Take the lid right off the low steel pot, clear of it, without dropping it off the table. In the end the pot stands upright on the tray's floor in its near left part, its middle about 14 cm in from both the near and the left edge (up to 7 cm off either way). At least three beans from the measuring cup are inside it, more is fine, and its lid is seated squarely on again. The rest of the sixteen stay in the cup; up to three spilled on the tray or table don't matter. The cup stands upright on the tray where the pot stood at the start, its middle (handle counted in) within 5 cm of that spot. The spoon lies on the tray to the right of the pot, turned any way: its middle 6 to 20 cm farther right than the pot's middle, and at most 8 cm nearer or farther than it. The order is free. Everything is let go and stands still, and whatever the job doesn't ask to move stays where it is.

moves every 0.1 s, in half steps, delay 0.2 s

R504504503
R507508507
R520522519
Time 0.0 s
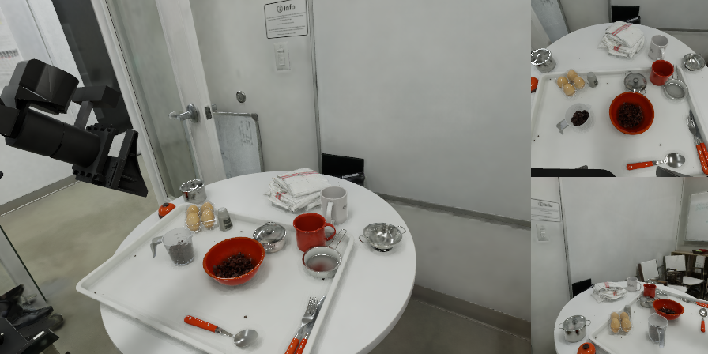C526 R435560373542567561584497446074

R530538529496502501500
R552574546491504505491
R570602560489506509491
R583622570486508510492
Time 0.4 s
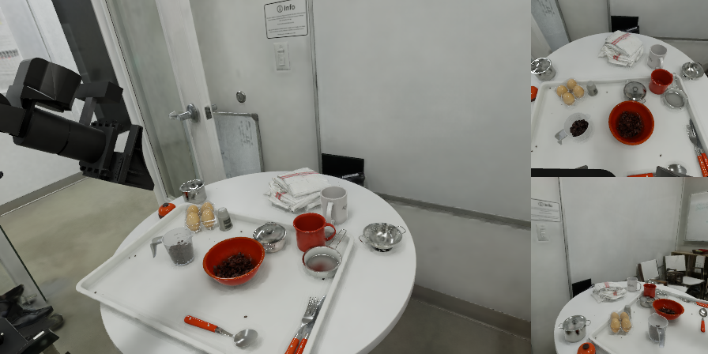C526 R439560378544563564584497446070

R586630575486506510494
R592624582488506510491
R593618584493506509495
R593616584493508507491
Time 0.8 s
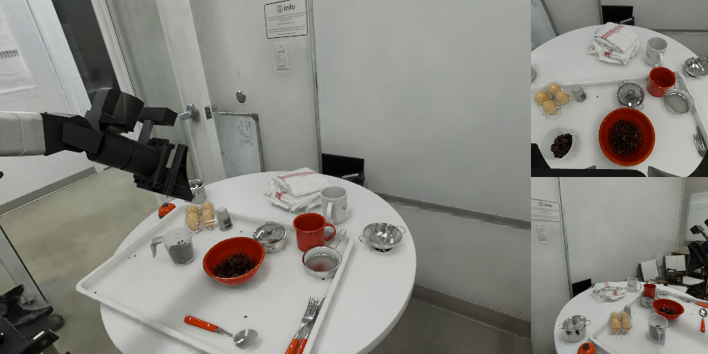C526 R453577391544567559582497442055

R589620583493508507495
R586630581493506507492
R584636576493506507500
R570632562495506507495
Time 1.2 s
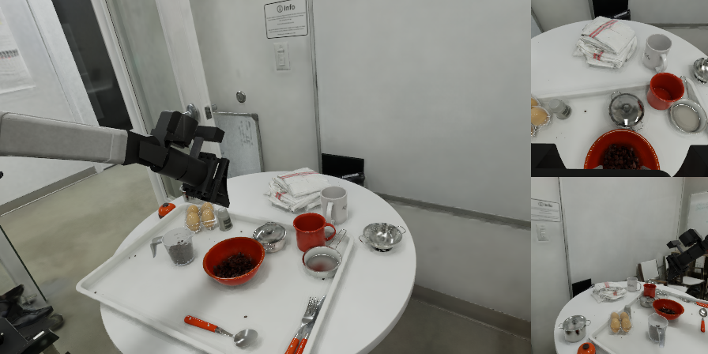C526 R468594407545568557580497440042

R558624551495506507500
R538598532495504507500
R527576520497504506500
R516554504497504506500
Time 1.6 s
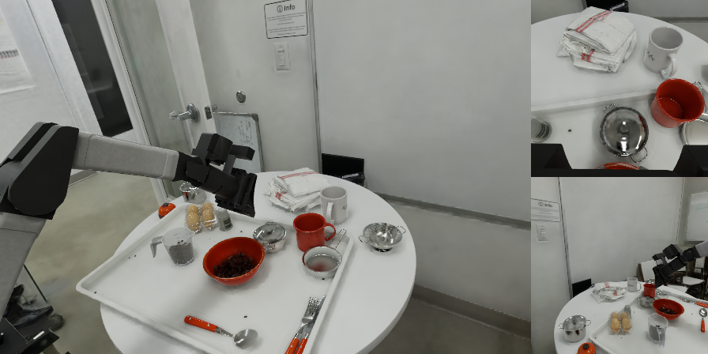C526 R479611419545570556580497439037

R510542497497504506500
R505538491495504505500
R505542491495504507500
R504546488495504507500
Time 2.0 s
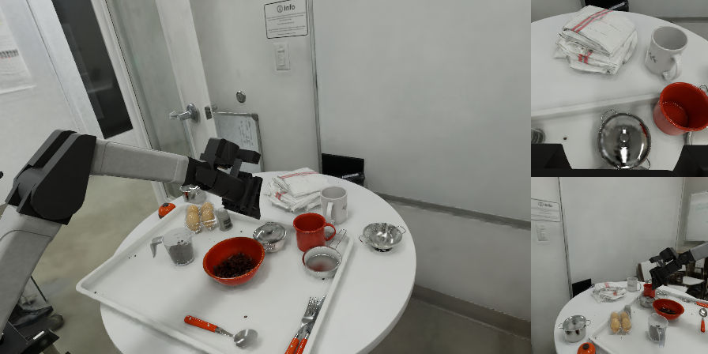C526 R482613422545569556580497439037

R502546488495504507500
R500544486493504507500
R497530490495502505500
R497514495
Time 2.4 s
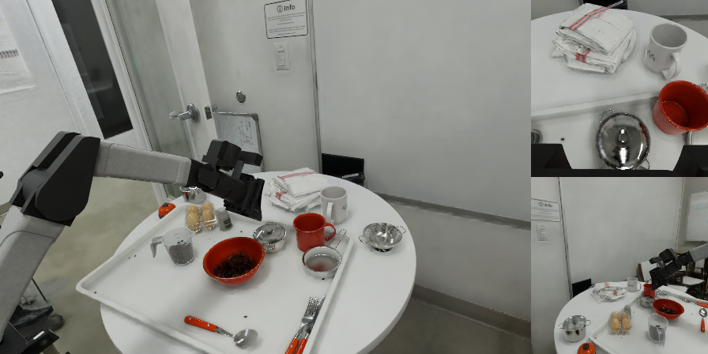C526 R482616422545570555579498439037

R498502498
hold
hold
hold
hold
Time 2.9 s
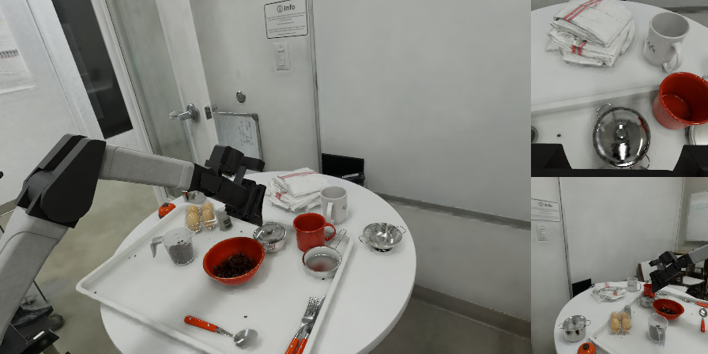C526 R482619421544571554578498438037

R502502502
R503502506
R512508518502500498500
R520514529
R532524543505500497500
R539532552505500497500
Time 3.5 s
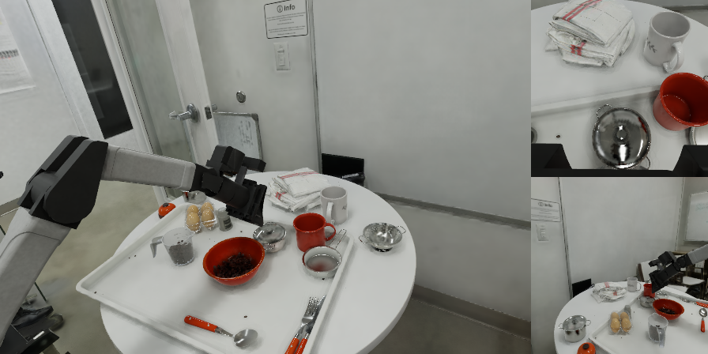C526 R483620422544571554578498438037

R535540549
R529542540
R515538522500500500495
R505530511498500500495
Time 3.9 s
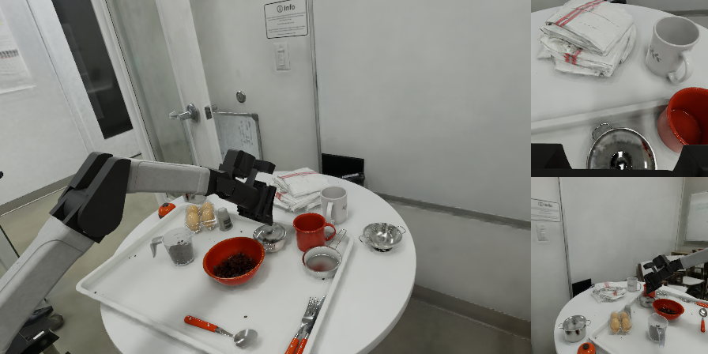C526 R489626430545570555578498438037

R500522502
R499516504498500500500
R501510504
R501508504
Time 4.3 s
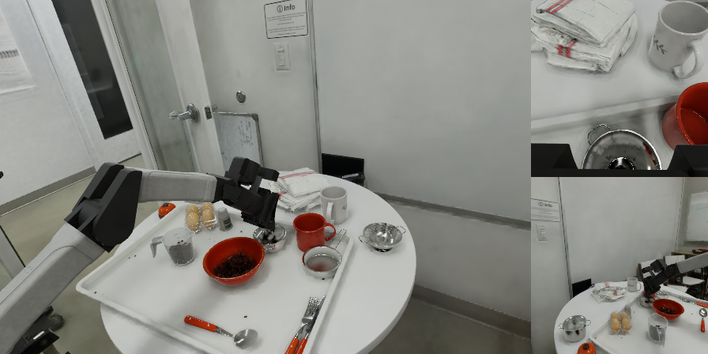C526 R490631431544571554578498438031

R499504504
R499500504
R499500504
R499500504
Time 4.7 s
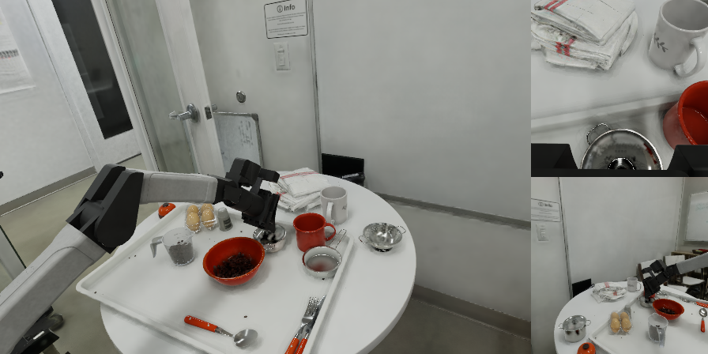C526 R490632431544572554578498438031

R499500504
R499500504
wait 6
R500500502500500500469
R502500500500500500469
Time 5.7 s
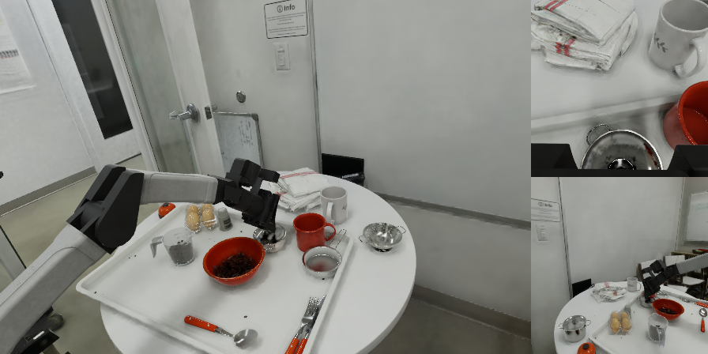C526 R490633431544572554578498438031

R502500500500500500483
R500500500500500500488
R498500500500500500488
R498500500500500500488
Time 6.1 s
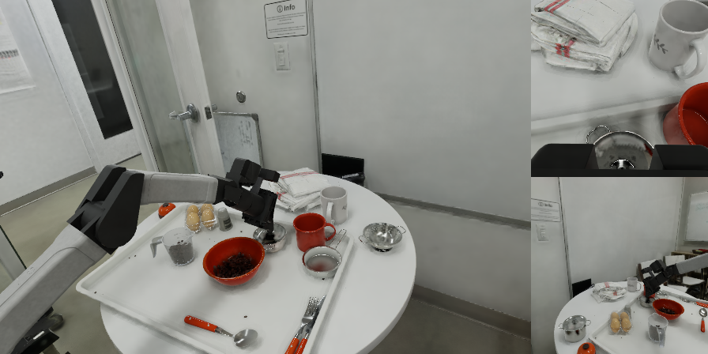C526 R490632431544571554578498438012

R505466505505500497490
R510432512509500493490
R510416514511500491490
R512402518514500490490
R512402516514500490490
R512404516514500490490
R514380518516500488490
R513360520520500485490
R486336526522502485490
R458320528523504483490
R406360523516506490490
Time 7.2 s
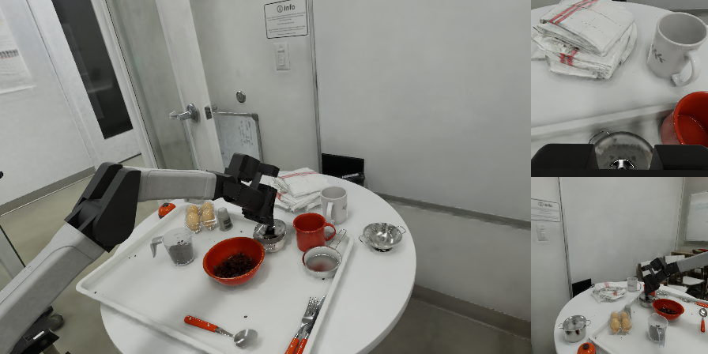C526 R491627432546569556578498438012

R357408526510506497490
R325458524503508505490
R320486515499510508490
R333486507499514508490
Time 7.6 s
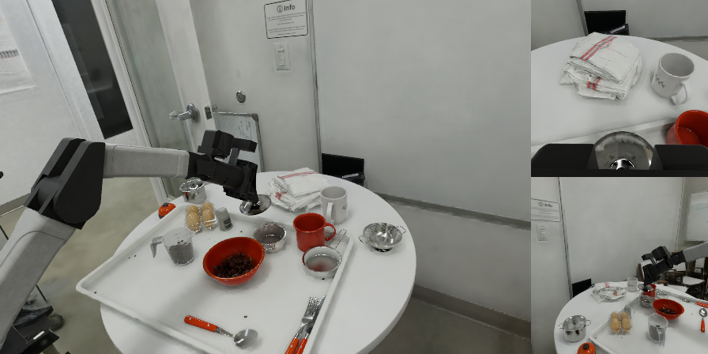C526 R478610437551562559577498436012

R348470503501518506490
R356450502503520505490
R354442504508520503490
R350444507508520503490
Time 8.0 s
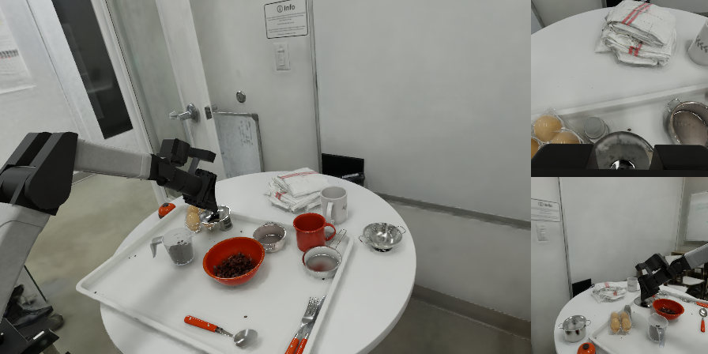C526 R448616439548569553576497435012

R346452505507520505490
R352464507507520505490
R358464516512520504490
R391496525516518502490
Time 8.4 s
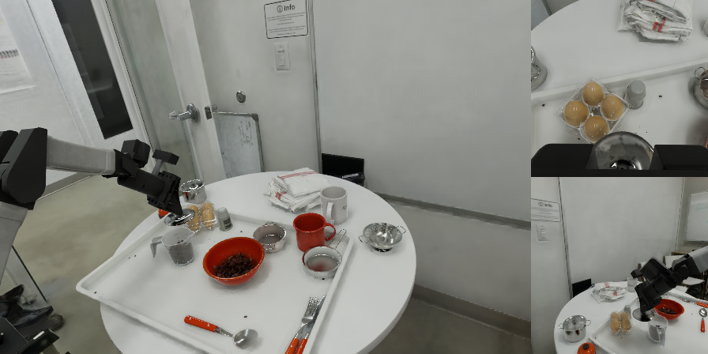C526 R421616439549573547573494432012

R420544525514518502490
R460602509506514503490
R486634496500512502490
R504626486496508501490
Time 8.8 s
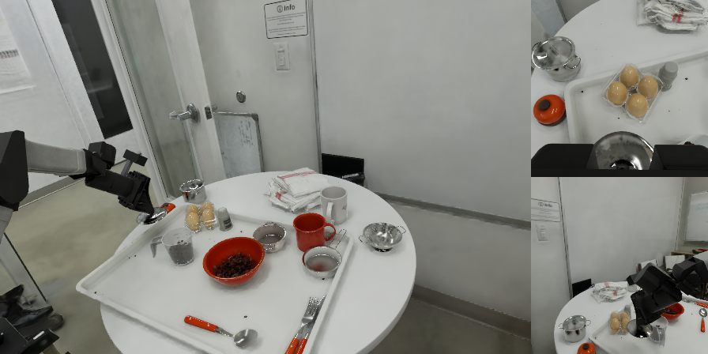C526 R401617444551571549570499429012

R505614477492506499490
R505586477494504499490
R503564478494504499490
R503536478
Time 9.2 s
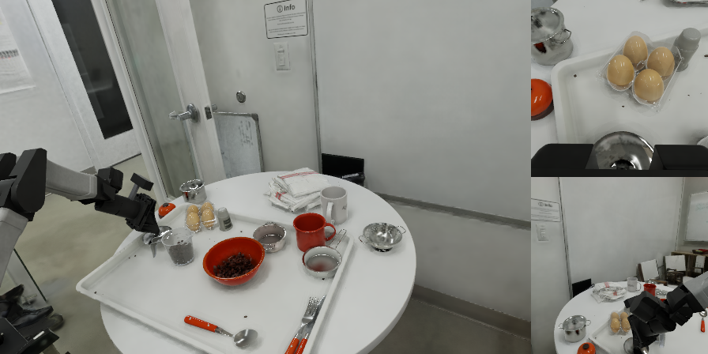C526 R400635446552571548568500427012

R502520484
R502512486
R502510486
R502510486
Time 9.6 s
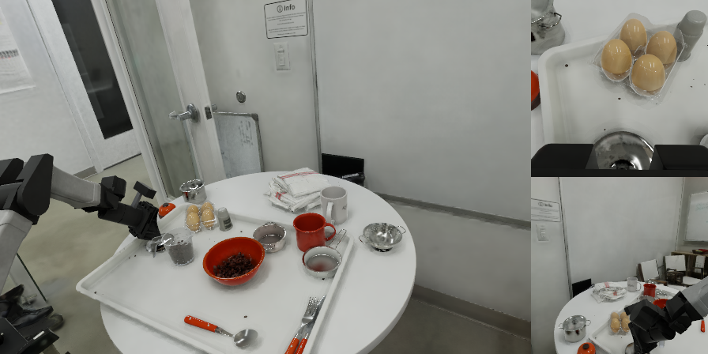C526 R400640444552571547568498427012

R502512486
R502510486
R501506490
R501500496
hold
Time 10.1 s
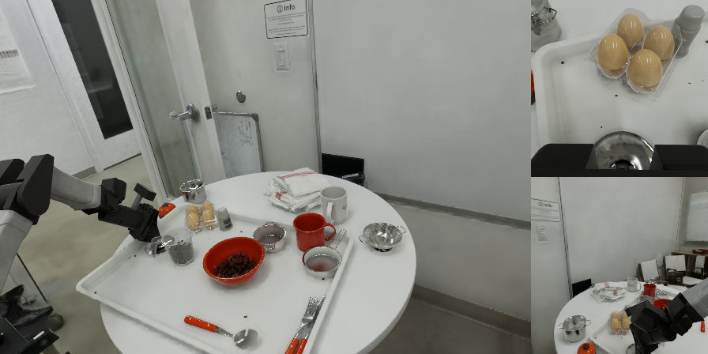C526 R400642443553572546567498426012

hold
R500498498500500500518
R500498498500500500518
R500498498500500500517
R497496504
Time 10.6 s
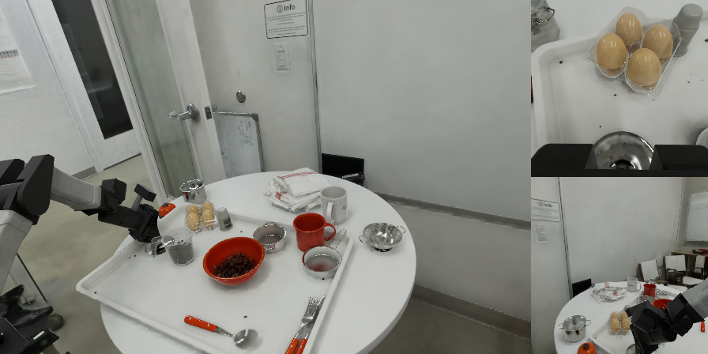C526 R401642443553571546567498426022

R495496503
R495496503
R496466514508498503500
R497436524514498504500
R496414530518498503500
R496392540522498503500
R498402532518500501500
